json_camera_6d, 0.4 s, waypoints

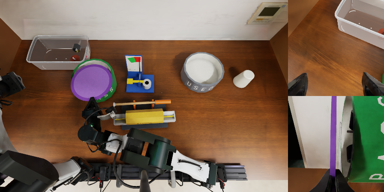R -233 18 704, -18 -90 40, 3 40 92, 5. L -514 -54 596, -34 -33 88, 89 -42 19, 62. Camera 785, 0 -39 -92
{"right": {"position": [-0.233, 0.018, 0.704], "rotation": [0.983, -0.178, 0.043, 0.033, 0.401, 0.916], "gripper": 0.005}, "left": {"position": [-0.514, -0.054, 0.596], "rotation": [-0.312, -0.842, -0.440, 0.886, -0.425, 0.185], "gripper": 0.062}}

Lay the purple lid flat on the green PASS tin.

{"right": {"position": [-0.240, 0.006, 0.707], "rotation": [0.984, -0.160, 0.073, -0.005, 0.389, 0.921], "gripper": 0.000}, "left": {"position": [-0.513, -0.055, 0.596], "rotation": [-0.311, -0.843, -0.439, 0.886, -0.424, 0.186], "gripper": 0.062}}
